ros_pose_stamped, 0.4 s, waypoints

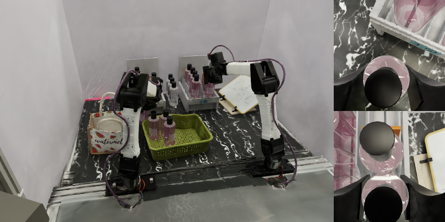R 554 -191 171, 84 -2 -55, -2 -100 0, 50. L 444 221 90, 71 39 -59, 47 -88 -2, 52. Camera -653 264 776, 83 -14 -54, -16 -99 0
right_pose: {position: {x: 0.5538, y: -0.1913, z: 0.1713}, orientation: {x: 0.879, y: -0.006, z: 0.477, w: 0.006}}
right_gripper: {position: 0.0503}
left_pose: {position: {x: 0.4437, y: 0.2215, z: 0.0904}, orientation: {x: -0.866, y: -0.211, z: -0.438, w: 0.117}}
left_gripper: {position: 0.0516}

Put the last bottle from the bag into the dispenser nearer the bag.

right_pose: {position: {x: 0.5541, y: -0.1915, z: 0.1714}, orientation: {x: 0.879, y: -0.006, z: 0.477, w: 0.006}}
right_gripper: {position: 0.0094}
left_pose: {position: {x: 0.4453, y: 0.2242, z: 0.0947}, orientation: {x: -0.862, y: -0.216, z: -0.443, w: 0.116}}
left_gripper: {position: 0.0102}
